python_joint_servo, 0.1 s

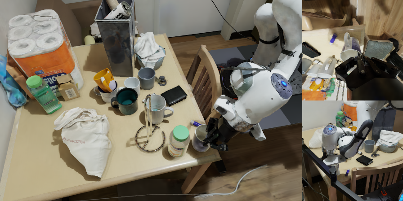R joints 37 11 4 -135 -42 155 82, 434 357 108, 36 -3 -93, 8 100 0, 10. Camera 692 619 802, -11 -58 -81, -98 19 -1
arm.servo_j([0.649, 0.197, 0.070, -2.357, -0.740, 2.713, 1.436])
arm.gripper.move(0.010)

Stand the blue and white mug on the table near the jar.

arm.servo_j([0.642, 0.222, 0.061, -2.370, -0.814, 2.760, 1.412])
arm.gripper.move(0.000)
